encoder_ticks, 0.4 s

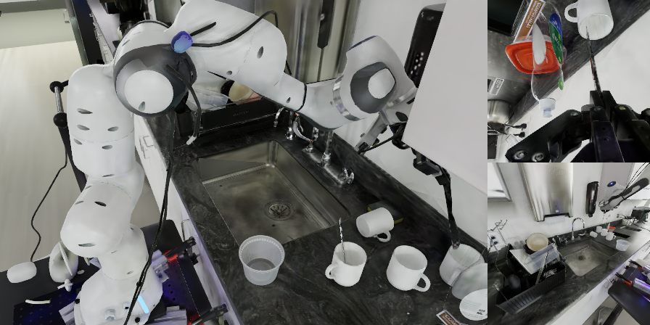R joints -30 10 14 -105 -47 139 72, 677 -272 312, 36 -57 -74, 86 51 3, 4. Camera 22 -614 780, 36 73 -59, 90 -44 0
1710,2165,2210,857,1514,3634,2870,4

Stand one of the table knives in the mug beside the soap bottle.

1731,2223,2205,927,1465,3613,2901,0
